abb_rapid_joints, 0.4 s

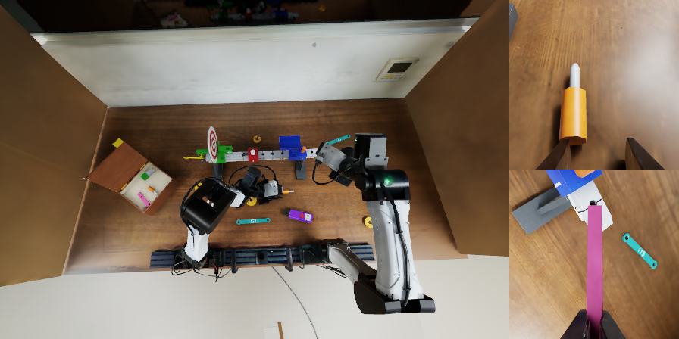R joints 0 68 79 -68 0 -60, 286 -246 290, 55 0 -84, 74 -48 48, 7. L joints -37 118 43 31 45 35, 250 -87 13, -2 -87 -50, -100 1 3, 30. Camera 40 22 909, 35 0 -94, -3 -100 -1
T_ROB_R: MoveAbsJ [-0.2,68.1,79.5,-68.1,-0.2,-59.6], vmax, fine, tool0;
T_ROB_R: g_MoveTo 7.4;
T_ROB_L: MoveAbsJ [-37.2,118.5,43.1,30.7,44.7,34.9], vmax, fine, tool0;
T_ROB_L: g_MoveTo 29.7;

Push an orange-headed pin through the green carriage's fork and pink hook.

T_ROB_R: g_MoveTo 0.0;
T_ROB_L: MoveAbsJ [-38.7,121.1,46.0,33.3,42.1,33.2], vmax, fine, tool0;
T_ROB_L: g_MoveTo 29.4;
